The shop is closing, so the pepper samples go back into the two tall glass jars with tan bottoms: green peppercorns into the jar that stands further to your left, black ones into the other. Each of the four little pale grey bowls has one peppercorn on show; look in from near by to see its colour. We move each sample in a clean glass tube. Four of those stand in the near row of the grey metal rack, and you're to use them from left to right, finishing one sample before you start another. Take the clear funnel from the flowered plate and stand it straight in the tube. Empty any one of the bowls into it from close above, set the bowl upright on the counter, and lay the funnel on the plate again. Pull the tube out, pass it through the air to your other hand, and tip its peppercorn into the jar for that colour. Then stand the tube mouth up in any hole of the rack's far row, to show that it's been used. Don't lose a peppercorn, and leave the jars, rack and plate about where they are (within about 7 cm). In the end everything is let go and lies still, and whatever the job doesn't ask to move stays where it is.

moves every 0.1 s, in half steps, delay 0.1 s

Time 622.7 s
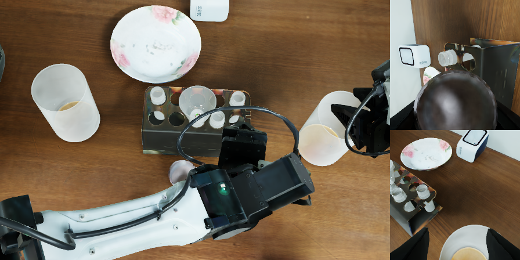C567 R568657329446550568580504560049 L529674316517566574502574433055

L540618432416442398500
L531624440414442412500
L518624453423450433500
L507618463433458448500
L497596476449470466500
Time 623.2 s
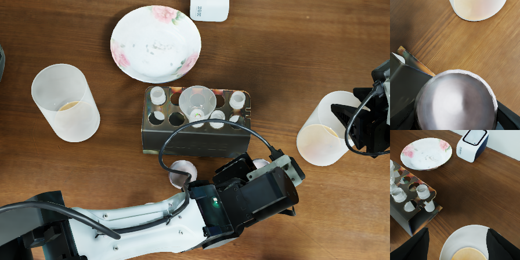C567 R568657329446550568580504560049 L538693306539575553560524423055

L492578483463480479500
L490558487474490489500
L489546489483496494500
L489534491488498498500
L487528494490500499500
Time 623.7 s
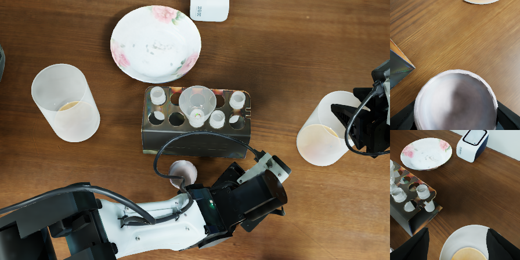C567 R568657329446550568580504560049 L538703304542578547570505429055

L487524494490500499500
L487524494490500501500
L487524494490500501500
L489522495490502501500
L489518495492502501500
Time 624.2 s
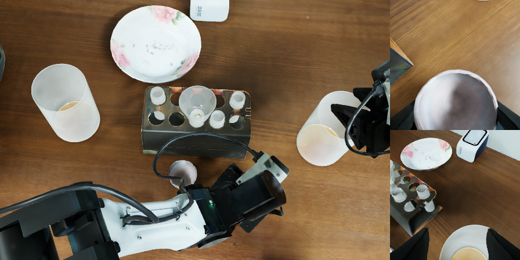C567 R568657329446550568580504560049 L538704304542579545571503429055

L496510497
L499504496
hold
hold
hold
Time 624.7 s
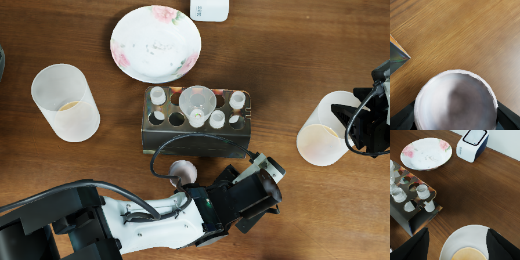C567 R568657329446550568580504560049 L537706303542580543570501429055

hold
L498500502502500500526
L498500502502500500526
L498500500500500500514
hold
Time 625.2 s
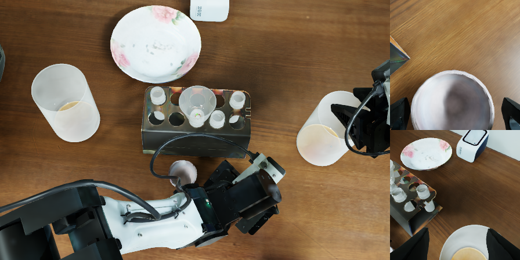C567 R568657329446550568580504560049 L537706304543580543570501429079

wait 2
L506484501502500498500
L513466504503500496500
L502442500503500496500
L498416498505500491500
L480376503510498483500
L461356507511498478500
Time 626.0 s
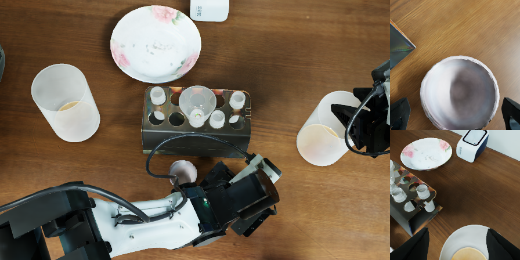C567 R568657329446550568580504560049 L534703302540582542570502429080

L424364520514494482506
L401378531514492484506
L394396550516488486506
L397404564518488486500
L419426579519488490505
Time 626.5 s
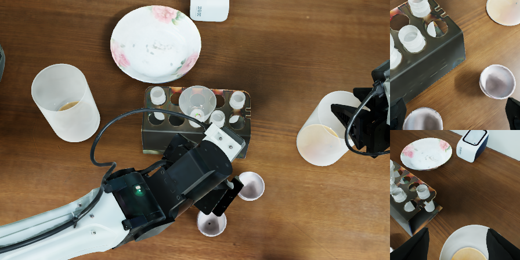C567 R568657329446550568580504560049 L516679310544572553577499437087

L438446585517492492500
L476472578515498494500
L501484570513502494500
L523506553508506499500
L530510547506508499500
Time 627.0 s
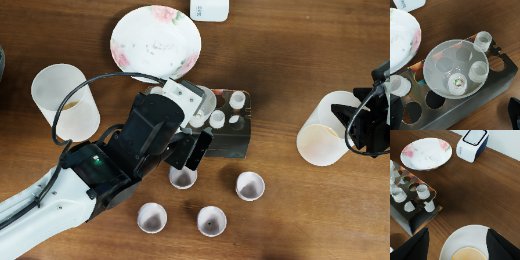C567 R568657329446550568580504560049 L505673328542565564584500445091

L536498542506508497500
L538488542507506495500
L535480534507506495500
L528478527507504495500
L523472521507504495493
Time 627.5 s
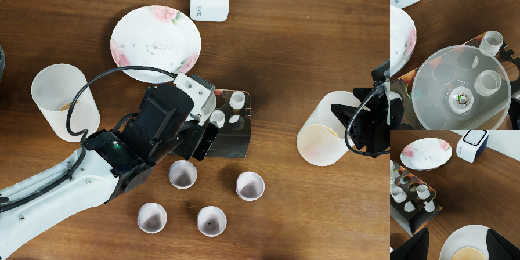C567 R568657329446550568580504560049 L508680333542566562583500444091

L520468518509504495493
L518466516509504495500
L516466514507504495500
L516468514508504497500
L516468514508504497500
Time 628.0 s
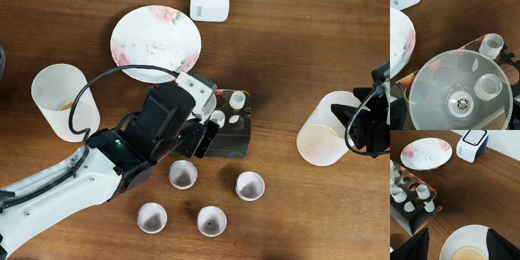C567 R568657329446550568580504560049 L509680334542565563583500444085

L513476510506504497500
L506488503
L504496501
L502496502
hold
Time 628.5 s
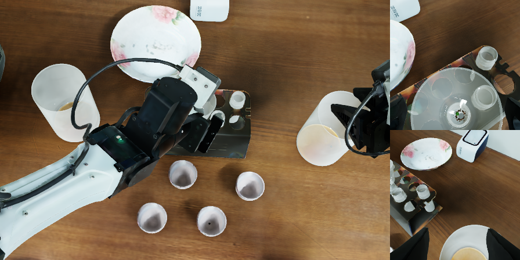C567 R568657329446550568580504560049 L511676336544563564582501443085

hold
hold
hold
L500502500500500500495
L500502500500500500495
L500502498500500500492
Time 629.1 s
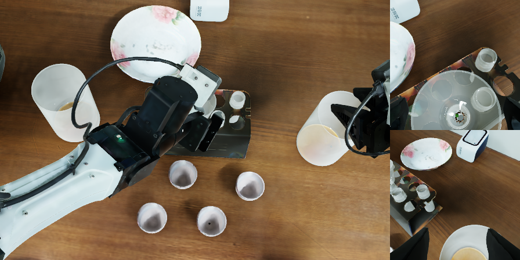C567 R568657329446550568580504560049 L511676336544563564582501443081

L500502498500500500492
L500502500500500500492
L500502498500500500492
L500502500500500500492
L500502500500500500492
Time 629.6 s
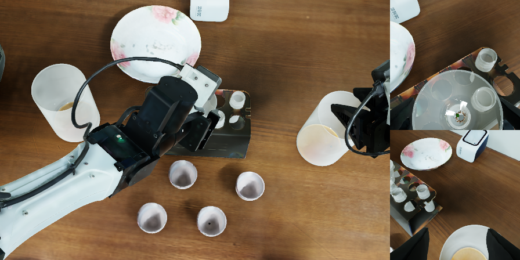C567 R568657329446550568580504560049 L511676336544563564582501443068

L500502498500500500493
L500502498500500500495
L498502498500500500495
L498500498500498502506
L496500499
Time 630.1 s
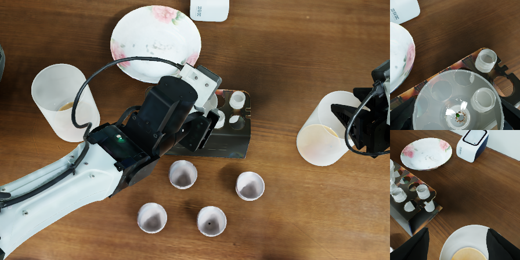C567 R568657329446550568580504560049 L511676336545562564582501443066

L498496498507498507500
L499494496513498510500
L499492492520498516500
L500496486527498521500
L497502480527498523500
L497500480525498521500
L496500482518498516500
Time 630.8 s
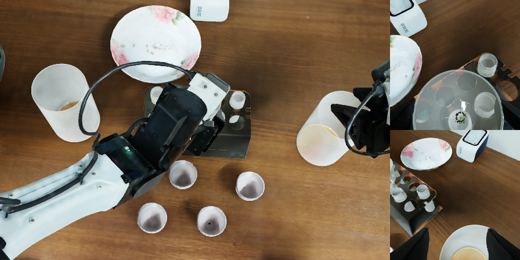C567 R568657329446550568580504560049 L513675336540556572581515443066

L496500484514498512500
L494502487509498509500
L493502489505498507500
L493502491503498506500
L493502491
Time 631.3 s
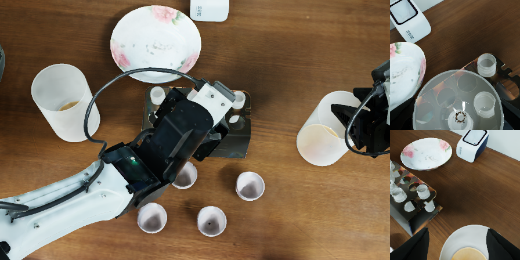C567 R568657329446550568580504560049 L513674335538553576580522444066

L493502491
L493504491
L493502491
L495498495
L496494497
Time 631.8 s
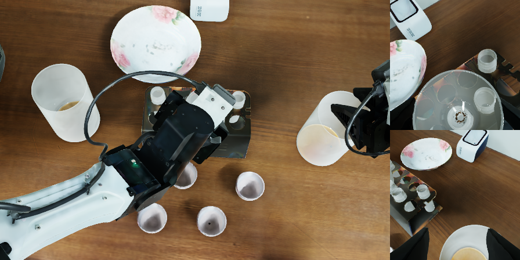C567 R568657329446550568580504560049 L513675334536554576580524445066

L498494498
L498496498
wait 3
L509480505503500496500
L516460512507500491500
L514450512507500493500
L514440512505500493500
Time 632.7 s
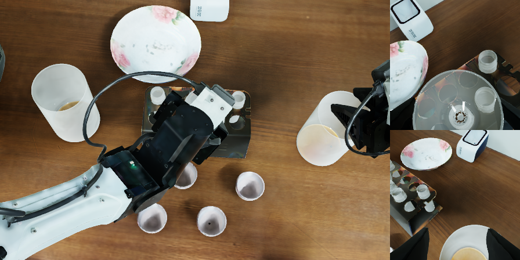C567 R568657329446550568580504560049 L513674333536553577580524445066

L514426512507500491500
L516414512509500489500
L514408512507500489500
L512406513505500489500
L501414526498492484500
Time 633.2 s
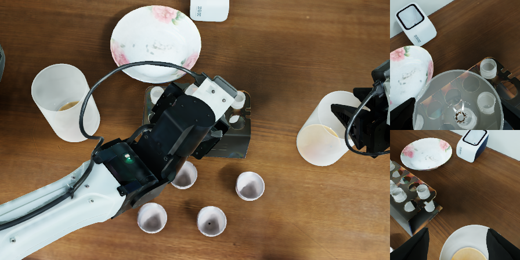C567 R568657329446550568580504560049 L512666333536554576580525445066

L493424539493484479500
L474454566475468463500
L457482590459452449500
L448524610441434433500
L450560613429424422500
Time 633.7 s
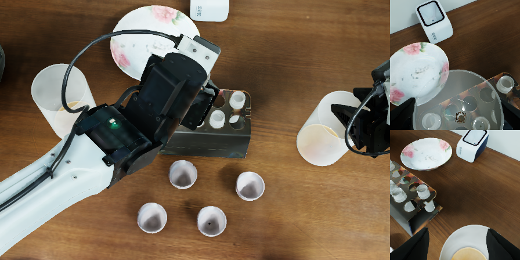C567 R568657329446550568580504560049 L505658342528560575591509459066

L454578611426416415500
L459578606426410409500
L467578601428406409500
L470580599428402410500
L478588594429402416500
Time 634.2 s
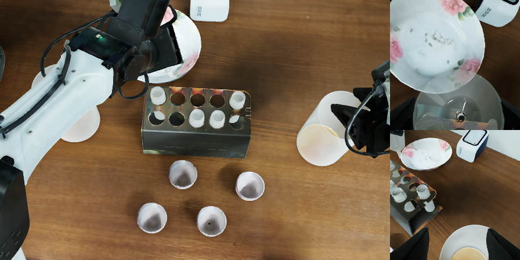C567 R568657329446550568580504560049 L490675363520582554590463523066

L480592591429400420500
L485592585434406428500
L490588578439412435500
L496576563451430448500
L503568554460444459500
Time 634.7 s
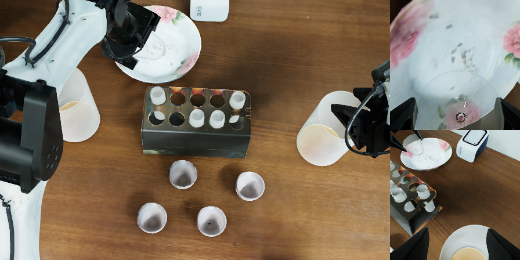C567 R568657329446550568580504560049 L483694378527591530542460582066

L507554539474464471500
L508544533485476480500
L505534524490486485500
L501526520493490489500
L498522516495492491500
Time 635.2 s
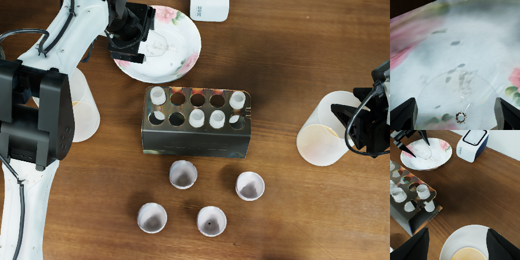C567 R568657329446550568580504560049 L484701383533591525522467592066

L496520513495494493500
L495520511495494493500
L496520513495494493500
L496520513495494493500
L495518509495494495500
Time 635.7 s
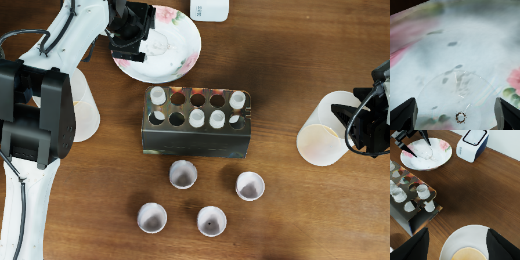C567 R568657329446550568580504560049 L484702384534591524520468592066

L497512504498496496500
L500502502
L502496502
hold
hold
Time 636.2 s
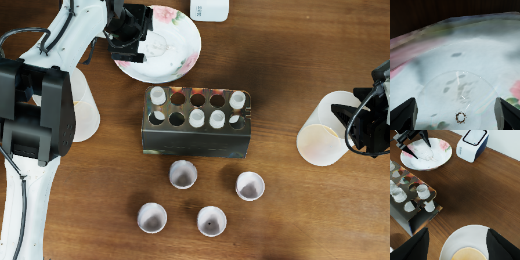C567 R568657329446550568580504560049 L484704385535591523518469594066

hold
hold
hold
L500500500500500500514
L500500498500500500513
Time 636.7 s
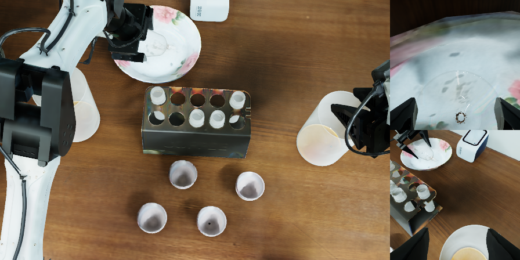C567 R568657329446550568580504560049 L484704385535591524517469593069

L500500500500500500508
hold
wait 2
L499500490496502501500
L498498482494502503500
L499476474500508502500
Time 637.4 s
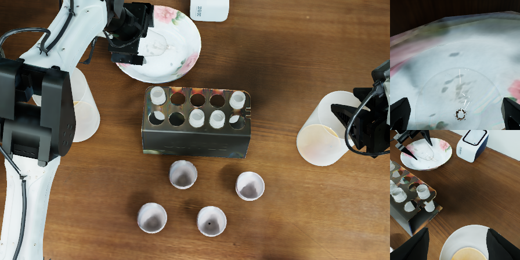C567 R568657329446550568580504560049 L484704385535591523517469594079

L500450470506514501500
L504414453525536503495
L509376446543556503495
L517360425565580504491
L523364410577598506494
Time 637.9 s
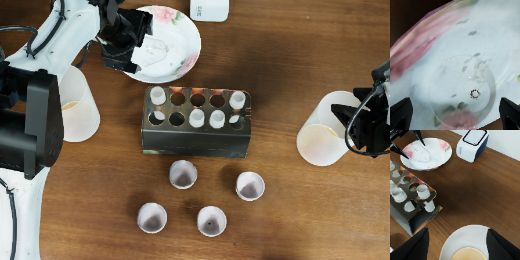C567 R568657329446550568580504560049 L483696377538589526531462587073

L526390390584608513492
L533412383589612519494
L543436378594614524492
L551446377596614526495
L553464382600610527493
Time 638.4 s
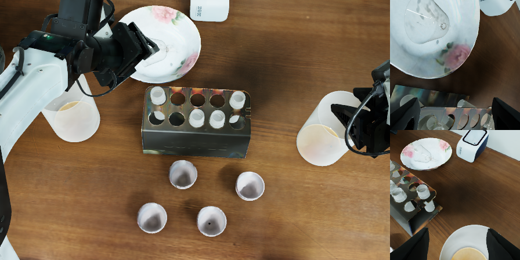C567 R568657329446550568580504560049 L486677358555572543570433522061

L554476388605606529495
L557494396605600529493
L558506404605596529495
L556520422600586525493
L556528432594576522495
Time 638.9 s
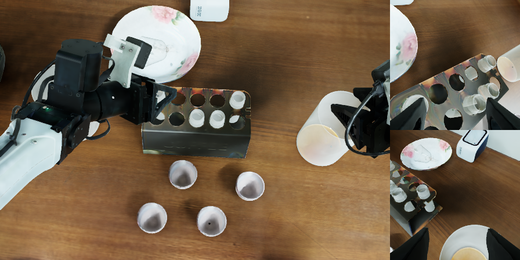C567 R568657329446550568580504560049 L496674340574550545567458438050

L548530447575560519500
L539538459556548515500
L524538471532532512500
L517532474517522508500
L513518478511514505500
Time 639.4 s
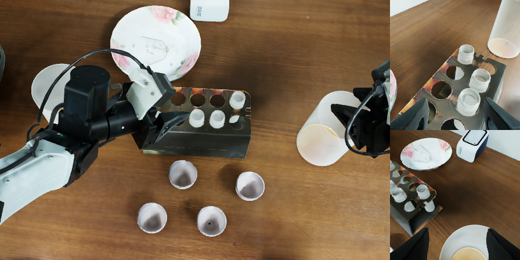C567 R568657329446550568580504560049 L503677335583539540546494411047

L512514480506512503500
L510516481502510504500
L510514481501508504500
L510514483500508502500
L506512485498506502500
